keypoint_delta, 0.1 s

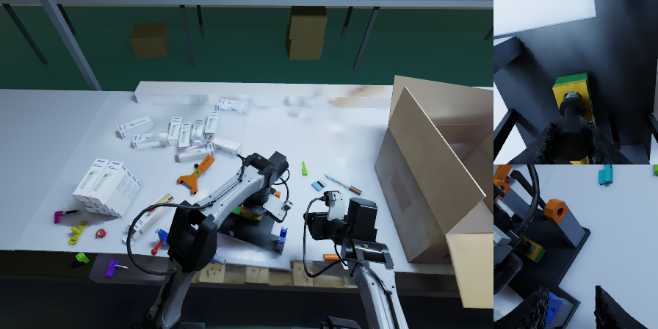R 187 687 348, -40 61 69, 91 34 22, 34. L 34 763 415, -1 100 6, -51 5 -86, 23. Camera 872, -1 78 62, 100 1 0

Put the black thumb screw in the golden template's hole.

R500500500504502501496499499 L500504501506498523490501477
